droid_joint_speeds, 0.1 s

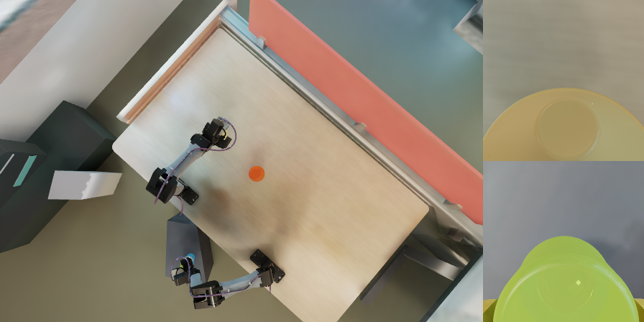R joints 143 165 90 12 0 0, -408 -3 -246, -37 28 -88, 59 80 1, 60. L joints 5 91 57 -31 0 0, 359 343 79, 42 4 -91, 10 -99 0, 92. Camera 280 123 1300, 4 3 -100, 66 -75 0

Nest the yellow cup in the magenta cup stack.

[0.01, 0.00, 0.00, -0.03, 0.00, -0.06, 0.40, 0.00, 0.00, 0.00, 0.00, 0.00, 0.00, 0.00]
